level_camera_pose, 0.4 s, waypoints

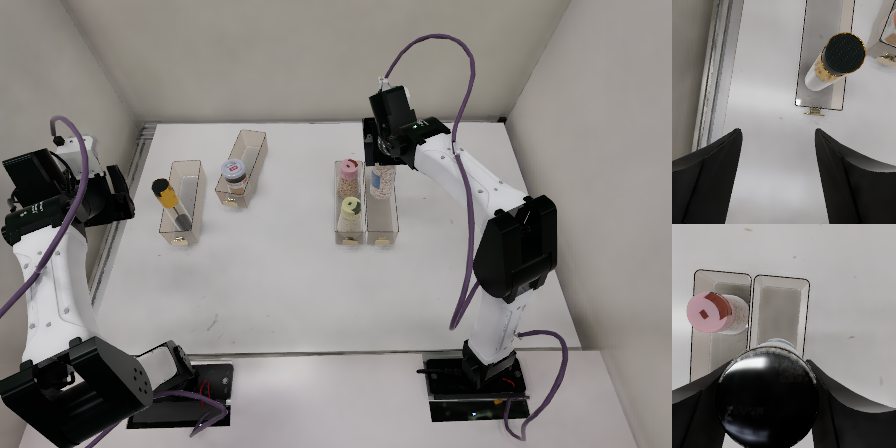R 118 658 592, -3 71 70, 100 -3 7, 57. L -440 618 420, -16 65 74, 98 0 21, 64. Camera 849, 1 85 52, 100 -1 0
R530664398497571570600497507057 L390655355484565574598500521064

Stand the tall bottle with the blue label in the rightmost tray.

R529678398496569572600499507039 L390655355485565574598499521065
